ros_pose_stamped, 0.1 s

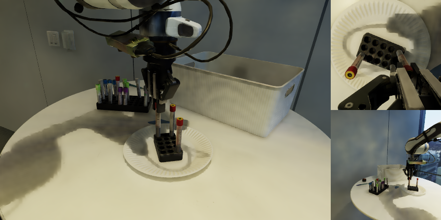R 405 -149 111, 0 0 -100, 56 83 0, 15. Camera -57 -355 346, 83 34 -44, 39 -92 3
pose: {position: {x: 0.4047, y: -0.1495, z: 0.1111}, orientation: {x: 0.292, y: 0.956, z: -0.001, w: 0.001}}
gripper: {position: 0.0154}

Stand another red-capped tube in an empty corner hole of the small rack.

pose: {position: {x: 0.4047, y: -0.1495, z: 0.1049}, orientation: {x: 0.295, y: 0.956, z: 0.000, w: 0.001}}
gripper: {position: 0.0000}
